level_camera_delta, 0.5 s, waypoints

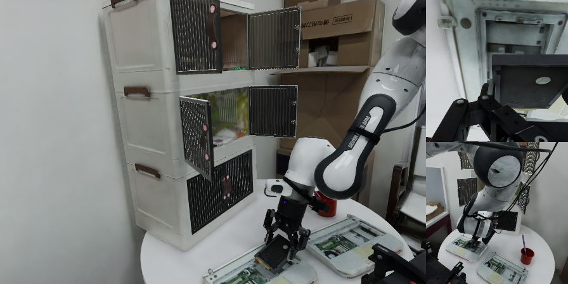R 156 510 634, -33 93 -15, 57 8 -82, 74. Camera 580, -2 26 97, 100 6 0

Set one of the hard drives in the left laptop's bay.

R492507518504502503459
